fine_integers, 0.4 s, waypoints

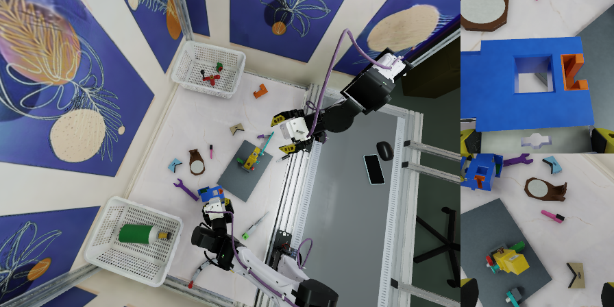R 205 -100 339, 67 35 -65, 62 -74 25, 70. L 336 171 95, 34 -67 -66, -85 -52 10, 65. Camera 293 115 847, 8 -22 -97, -95 -31 -1
20481,-9970,33929,-25796,-11010,-12780,7023,33572,17139,9492,22008,-11637,9227,6500

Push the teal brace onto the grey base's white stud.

20486,-9963,33934,-25792,-11018,-12782,7006,31246,20335,8035,22735,-10777,10117,2400
